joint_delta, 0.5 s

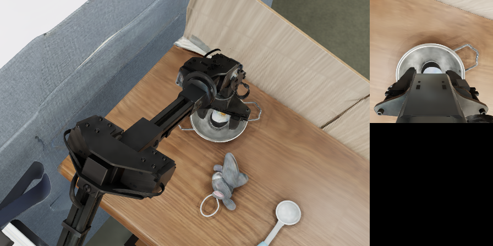R joints 6 44 -15 0 58 -11, 432 44 30, 3 -1 -100, 29 -96 2, 48. Camera 110 -144 803, 32 26 -91, 63 -77 0

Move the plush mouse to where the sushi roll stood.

R486426564500516463508
